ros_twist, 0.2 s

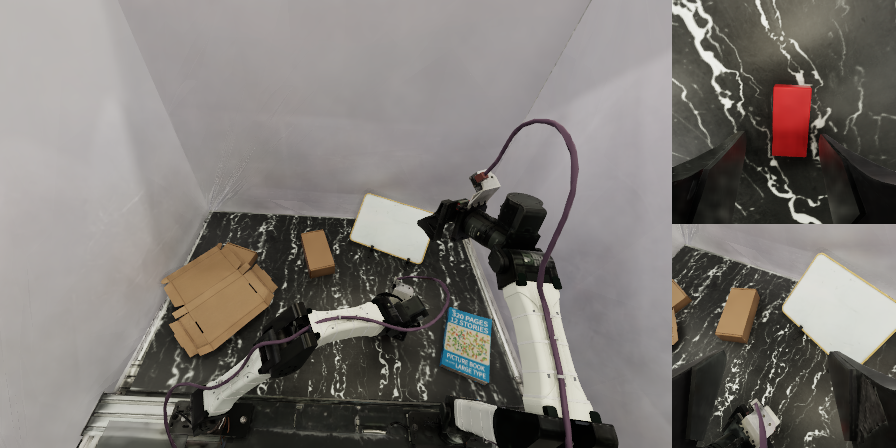R 381 -244 409, 85 47 -23, 45 -88 -14, 89. L 262 -170 32, 53 -18 -83, -36 -93 -3, 57. Camera -104 6 887, 68 0 -73, 3 -100 3

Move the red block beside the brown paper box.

right_twist: {linear: {x: 0.000, y: 0.000, z: 0.000}, angular: {x: 0.00, y: 0.00, z: 0.00}}
right_gripper: {position: 0.089}
left_twist: {linear: {x: -0.001, y: 0.002, z: 0.000}, angular: {x: 0.01, y: 0.00, z: 0.03}}
left_gripper: {position: 0.058}
